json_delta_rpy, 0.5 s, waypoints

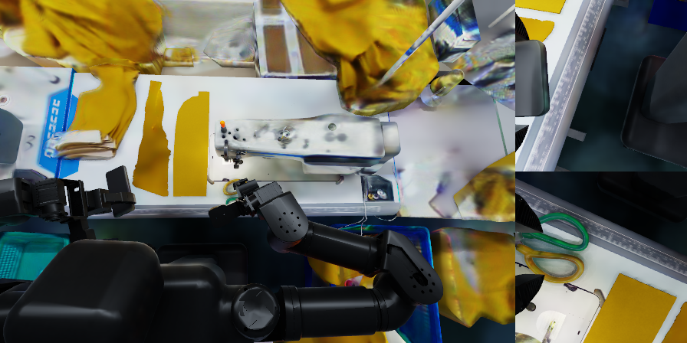R 264 -206 93, 17 20 -97, 89 40 23, 45. L 240 164 65, 6 -28 -96, -26 92 -28, 82. Camera 153 -199 930, 22 -7 -97, -1 -100 7

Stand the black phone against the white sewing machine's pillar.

{"right": {"position": {"x": -6.6, "y": 75.4, "z": 38.3}, "rotation": {"roll": 8.3, "pitch": -13.2, "yaw": 21.6}, "grip": 0.49}, "left": {"position": {"x": -13.9, "y": -104.3, "z": 33.3}, "rotation": {"roll": -18.9, "pitch": -4.4, "yaw": -17.1}, "grip": 0.43}}
